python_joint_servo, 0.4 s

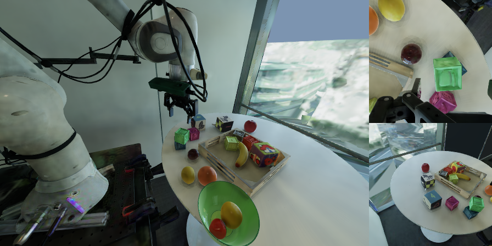R joints 13 -22 -5 -154 3 132 -28, 380 72 191, -1 7 -100, -59 81 6, 88. Camera 226 -364 427, 33 81 -48, 93 -36 2
arm.servo_j([0.234, -0.389, -0.086, -2.694, 0.056, 2.310, -0.484])
arm.gripper.move(0.088)

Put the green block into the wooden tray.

arm.servo_j([0.253, -0.300, -0.039, -2.642, 0.016, 2.346, -0.453])
